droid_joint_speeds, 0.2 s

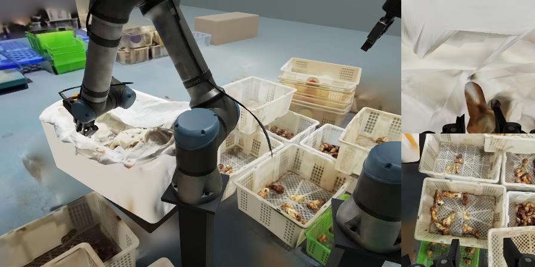R joints -81 -85 -98 -78 107 -59, 499 -206 752, 13 33 -93, 93 -36 0, 50. L joints -7 -119 -125 -2 100 -76, 155 788 397, -15 42 -89, 35 87 35, 33. Camera -580 16 979, 81 28 -52, 33 -94 0

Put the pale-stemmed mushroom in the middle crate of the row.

[0.00, 0.00, 0.00, 0.00, 0.00, 0.00, 0.44, 0.00, 0.04, -0.01, -0.03, 0.00, 0.00, 0.62]
